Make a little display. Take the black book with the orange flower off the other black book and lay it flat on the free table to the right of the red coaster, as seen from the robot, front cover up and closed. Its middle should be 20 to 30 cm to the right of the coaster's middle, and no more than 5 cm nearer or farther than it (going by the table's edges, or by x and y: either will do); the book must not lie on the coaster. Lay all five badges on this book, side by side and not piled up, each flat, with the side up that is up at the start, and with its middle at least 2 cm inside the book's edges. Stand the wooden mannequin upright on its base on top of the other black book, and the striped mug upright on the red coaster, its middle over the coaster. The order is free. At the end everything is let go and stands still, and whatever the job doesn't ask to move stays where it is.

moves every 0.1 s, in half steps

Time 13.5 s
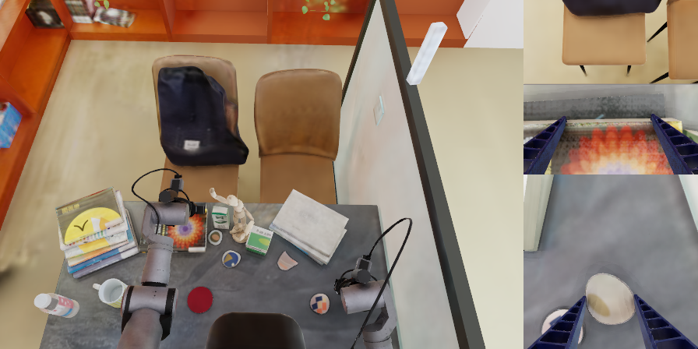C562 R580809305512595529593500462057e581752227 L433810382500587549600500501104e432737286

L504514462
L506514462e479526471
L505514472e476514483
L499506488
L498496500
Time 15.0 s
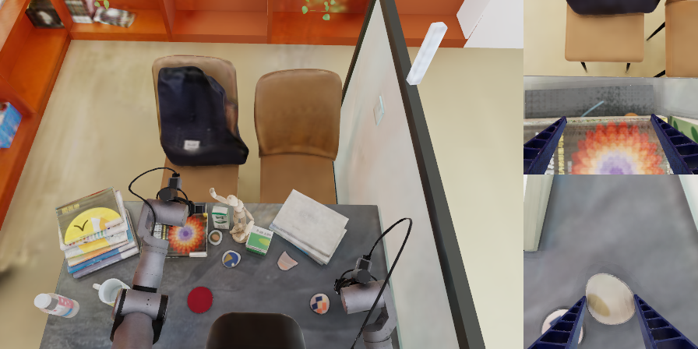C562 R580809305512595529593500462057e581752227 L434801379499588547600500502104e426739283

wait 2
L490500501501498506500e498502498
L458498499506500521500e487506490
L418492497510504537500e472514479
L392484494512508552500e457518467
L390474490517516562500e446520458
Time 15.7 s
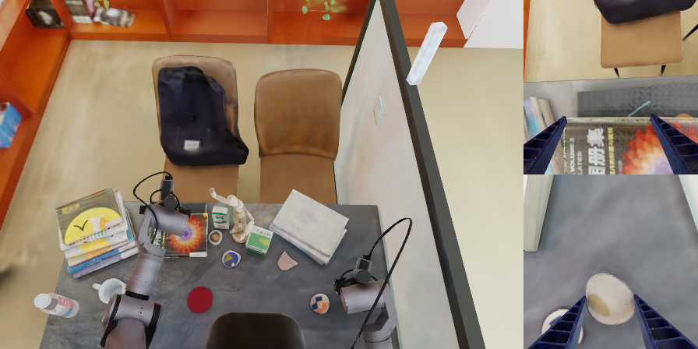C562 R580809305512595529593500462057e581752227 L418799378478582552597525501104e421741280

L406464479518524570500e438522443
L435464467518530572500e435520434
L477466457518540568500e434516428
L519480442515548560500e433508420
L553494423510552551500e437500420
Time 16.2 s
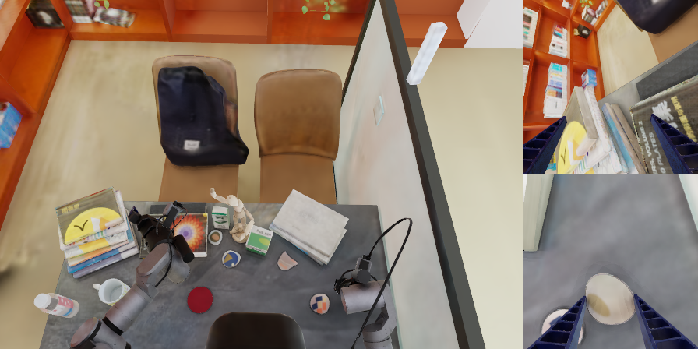C562 R580809305512595529593500462057e581752227 L405789367457545578556581485104e402745261

L579508406505554541500e442494423
L592518394503552527500e448488426
L593522390500546516500e457484435
L580518398497538510500e466484448
L562512418497528506500e476486461
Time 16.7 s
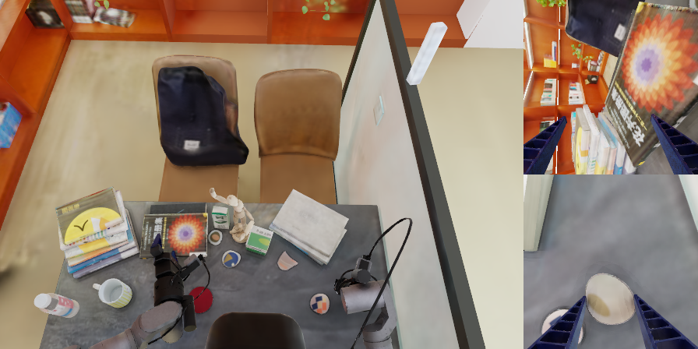C562 R580809305512595529593500462057e581752227 L424792344482536591530591470104e391742244

L536506450498516502500e486490478
L514504479e495496491
L504498498
hold
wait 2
L500520498497510512500e496494504
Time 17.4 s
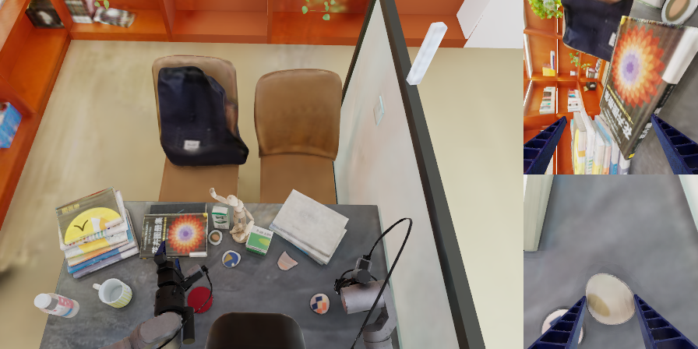C562 R580809305512595529593500462057e581752227 L429794337489537592526591467104e389740242

L491562491488528535500e485480512
L476574485483532540500e480476514
L481540492492516521500e489486507
L494508499499502506500
hold
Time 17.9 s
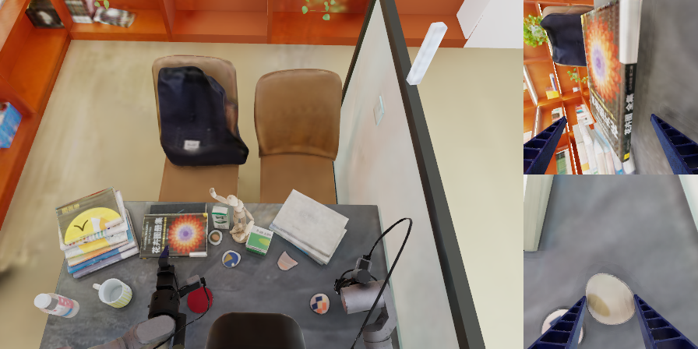C562 R580809305512595529593500462057e581752227 L426803335495542590502591458104e386737244

hold
hold
hold
L499508506500500500477
L499516510500500500477
L498514516500500500487
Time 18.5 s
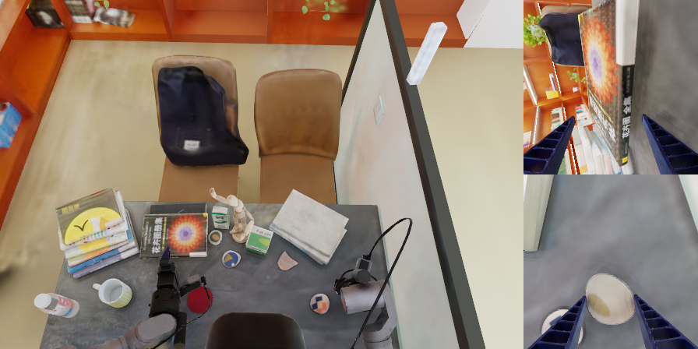C562 R580809305512595529593500462057e581752227 L426805336495542590502591458083e387738244

L498508520
L498504522
L498504520
L498504518
L498504516
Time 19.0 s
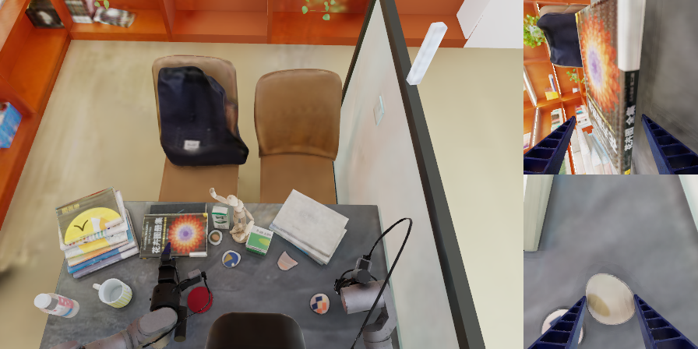C562 R580809305512595529593500462057e581752227 L426807341495542590502591458081e389739247

L499502512
L499502510
L499504512
L499502512
L499502510
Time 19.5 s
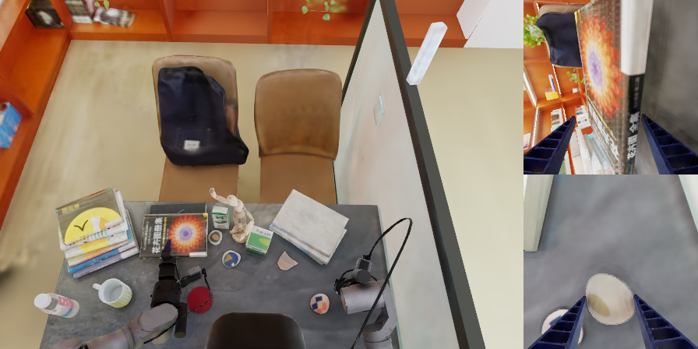C562 R580809305512595529593500462057e581752227 L426808344495542590502591458081e390739248

L499502510
L499502508
L499502508
L499502508
L499500508
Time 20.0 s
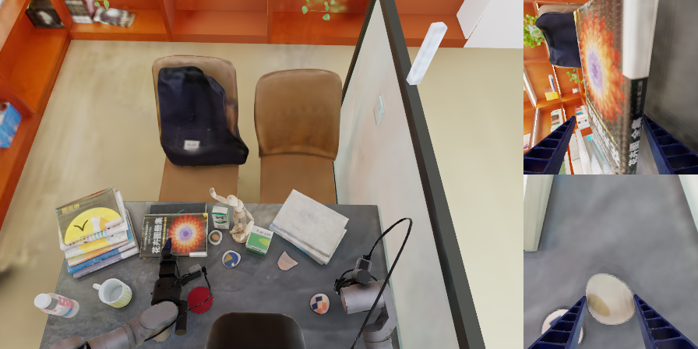C562 R580809305512595529593500462057e581752227 L426808345495542590502591458081e390740249

L499500508
L499502508
L499502508
L499502508
L499502510
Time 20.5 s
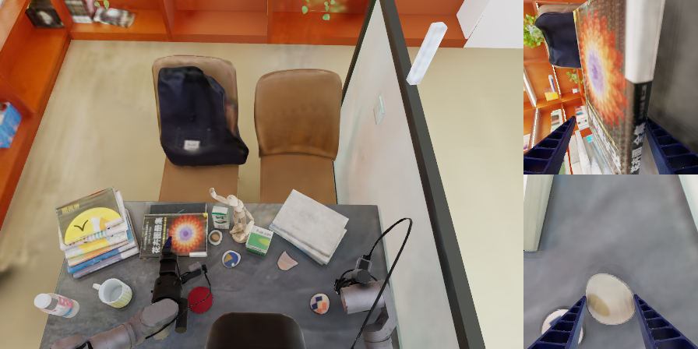C562 R580809305512595529593500462057e581752227 L425809347495542590502591458081e391740250

L499502508
L499500506
hold
hold
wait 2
L500500500500500500460
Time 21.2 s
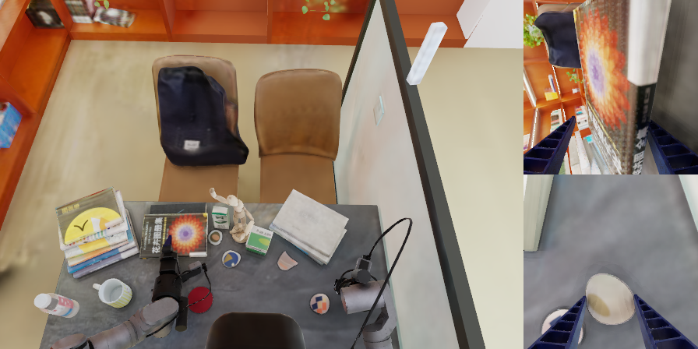C562 R580809305512595529593500462057e581752227 L425809348495542590502591458081e391740251

L500500500500500500460
L500498500500500500460
L500498500500500500460
L500498502500500500464
L500500500500500500467
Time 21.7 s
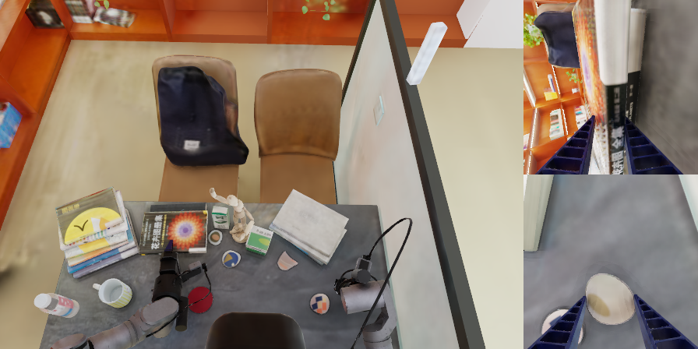C562 R580809305512595529593500462057e581752227 L425809348495542590502591458034e391740251

L500500500500500500467
L500500500500500500467
L500488502
L499476506
L499470508500500500469
L499472506502500500470
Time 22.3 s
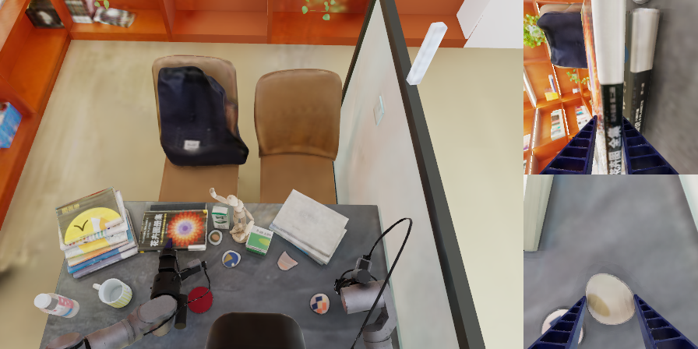C562 R580809305512595529593500462057e581752227 L425805349495542590502591458028e389738251

L499474506502500500472
L500474504500500500475
L500472502498500498476
L500476500498500498478
L500476498500500500480
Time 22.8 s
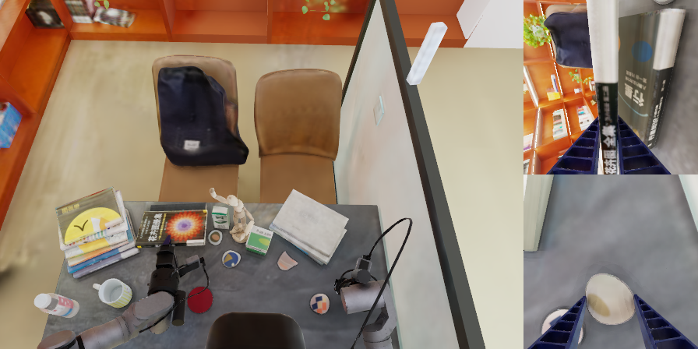C562 R580809305512595529593500462057e581752227 L425798350495542590502591458019e387735252

L500476498500500500482
L502468500502500500482
L502462502502500500482
L502462504
L501472506
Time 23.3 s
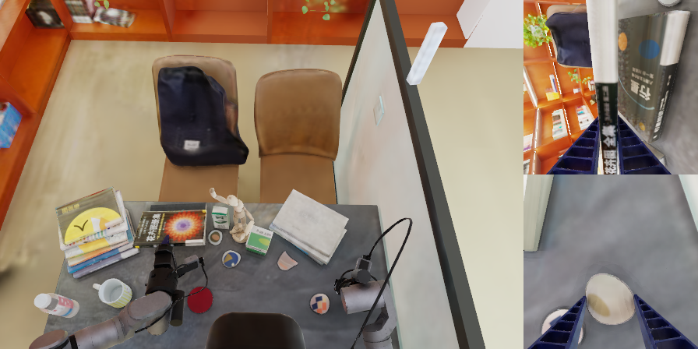C562 R580809305512595529593500462057e581752227 L425793349495544590502590456020e384731252

L501484508
L499490506
L499490506
L499490506
L499490506
L500492504
L500494502
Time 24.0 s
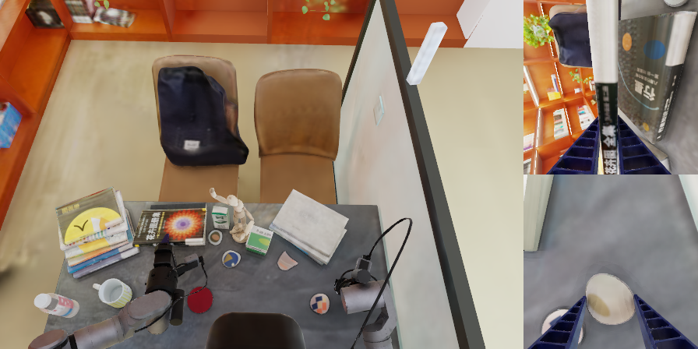C562 R580809305512595529593500462057e581752227 L425791349495543590502590457020e384731252

hold
hold
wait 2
L499494488502506504490e491492491
L503482452502522516490e469466470
L513474407497538526490e449436450
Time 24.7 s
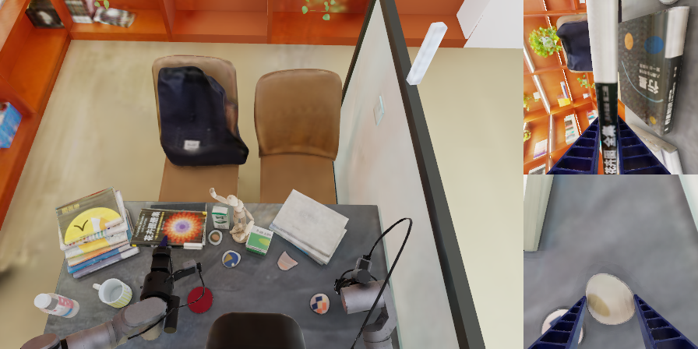C562 R580809305512595529593500462057e581752227 L425787343501541591489591460020e380726249

L528470378493546529490e446416444
L537468381493544523490e457416453
L532480413492530513490e475440471
L515498459495512506490e491476489
L503504488
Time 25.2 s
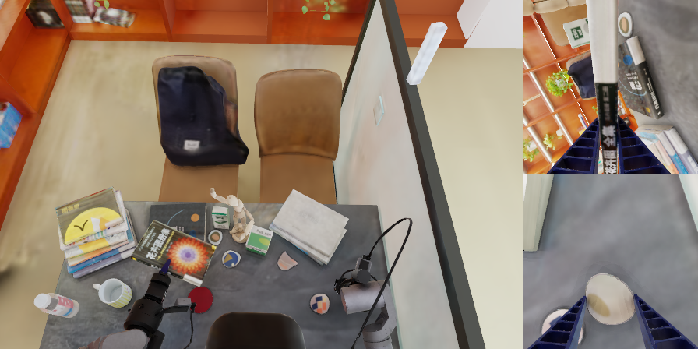C562 R580809305512595529593500462057e581752227 L431781324519545587465586463020e372712241

L500504496
L498504498
L498504498
L498504496
L500504498
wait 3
L527518493494506497490e504512504
L604552471483524492490e518546520
L704578436475550487490e540584541
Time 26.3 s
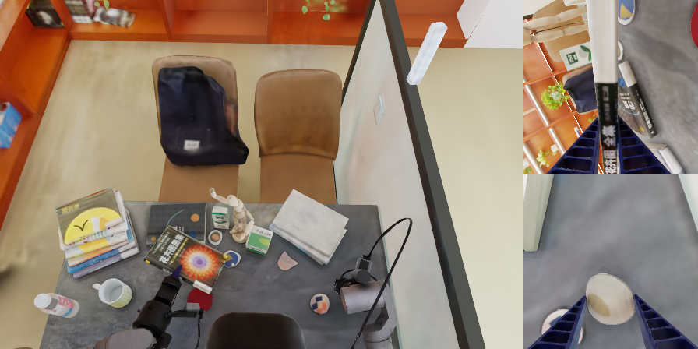C562 R580809305512595529593500462057e581752227 L446789319531552580463584460020e375718244

L779570401474572483490e564600561
L794538370480582482490e578594573
L751504363490576481490e575570569
L656492399495552487490e553538546
L559496456498522496490e522514521
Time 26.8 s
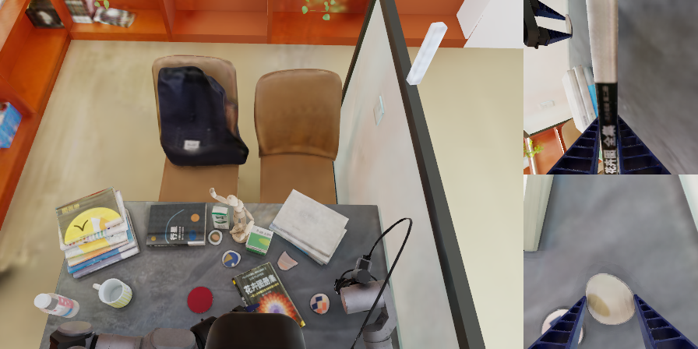C562 R580809305512595529593500462057e581752227 L503796292573553542453585474020e390736258

L511500493
L502500496
L504496496
L505496494
L505496494
L505498494
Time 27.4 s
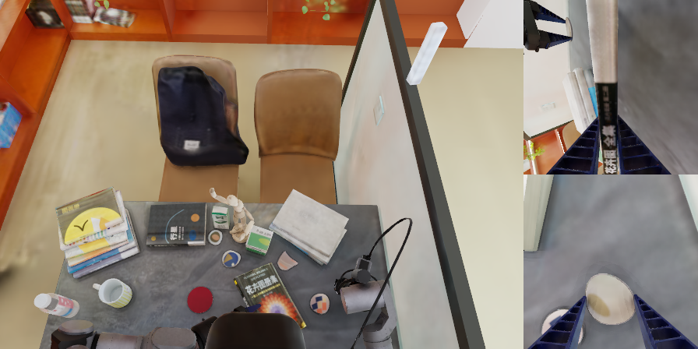C562 R580809305512595529593500462057e581752227 L504796291574553542453585475020e391736258

L502498496
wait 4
L500506500
L500510500
L498512504
L495512506
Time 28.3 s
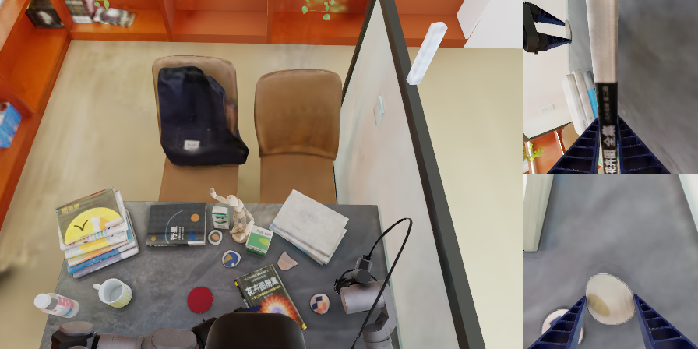C562 R580809305512595529593500462057e581752227 L504797291574553541453585474020e391737258

L497510506
L498510504
L498508504
L497508506
L497508506
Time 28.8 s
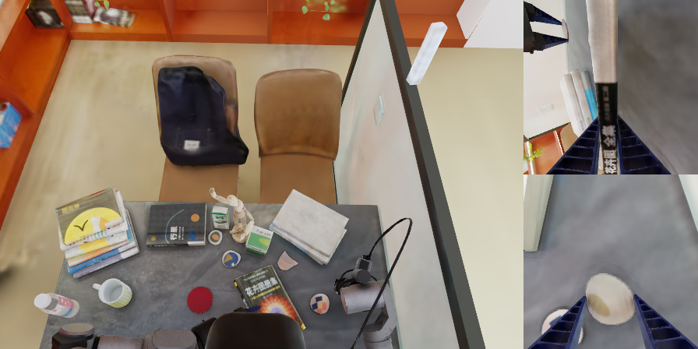C562 R580809305512595529593500462057e581752227 L503799291574553541453585474020e391737257

L499508506
L498508504
L497506506
L497508506
L497508506
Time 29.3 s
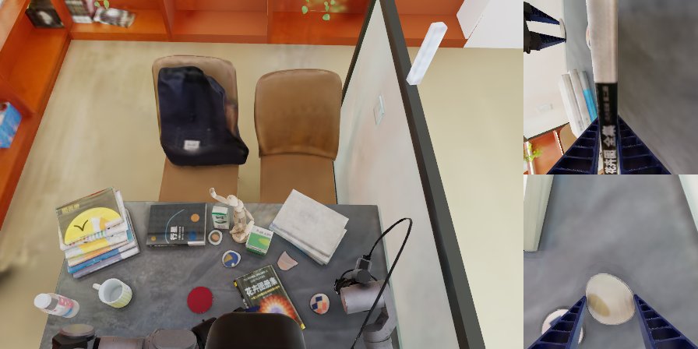C562 R580809305512595529593500462057e581752227 L503801291574553541453585474020e391738256

L498508504
L498508504
L500504504
L498504504
L498504504
L498502504
L498502504
L498502504
L498502504
L498502502
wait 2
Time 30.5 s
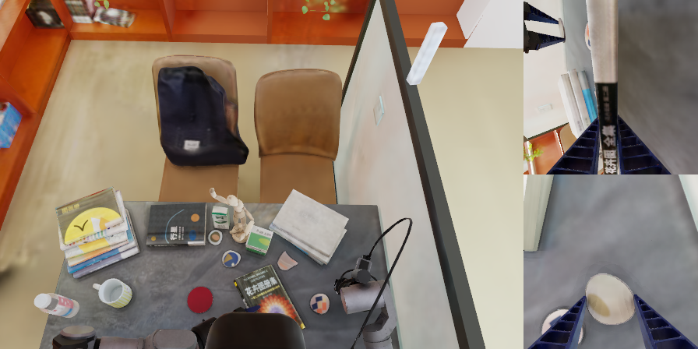C562 R580809305512595529593500462057e581752227 L503802291574553541454585475020e391738255

L498508502500500500540
L498514500500500500540
L496522496500500500540
L495526493498500500534
L491526491498500500520
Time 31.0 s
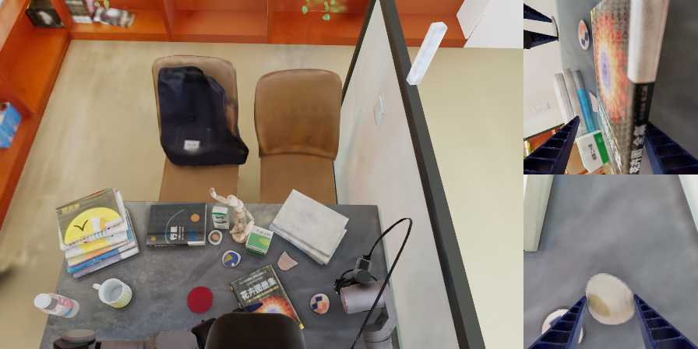C562 R580809305512595529593500462057e581752227 L502806291574553541454585474076e391740253

L489524491500500500508
L483518486
L478510483
L474504483
L476502483
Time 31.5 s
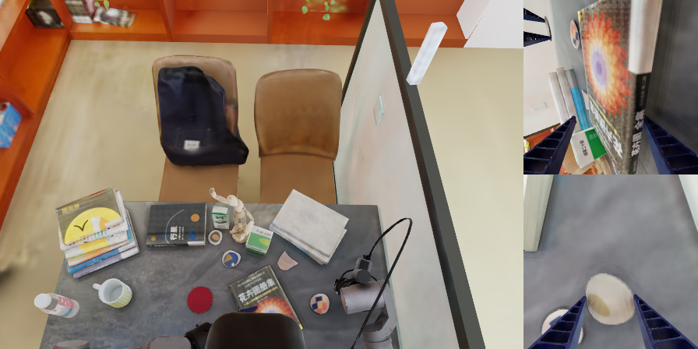C562 R580809305512595529593500462057e581752227 L497809288574553542454585474081e389739247

L487500488
L487500488
L483498488
L483500486
L487498488
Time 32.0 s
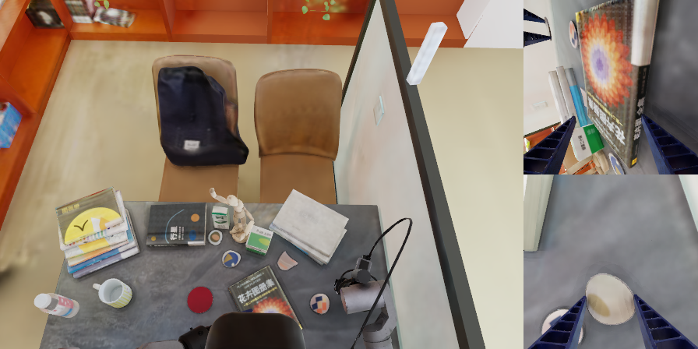C562 R580809305512595529593500462057e581752227 L493809286574553542454585474081e386738243

L485500486
L485500488
L487502488
L491490491
L491480491
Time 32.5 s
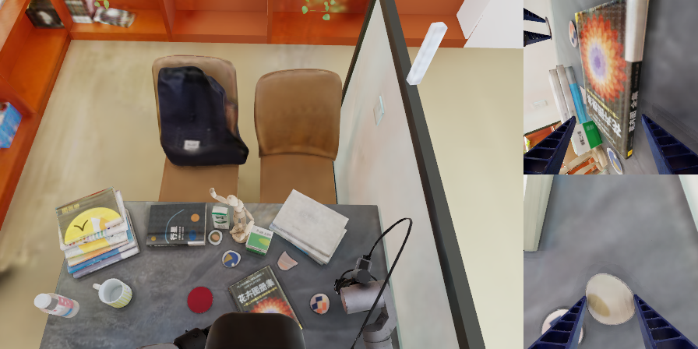C562 R580809305512595529593500462057e581752227 L490808285574553542454585474081e384735241

L495472491
L497472492
L501484492
L501496494
L499502494
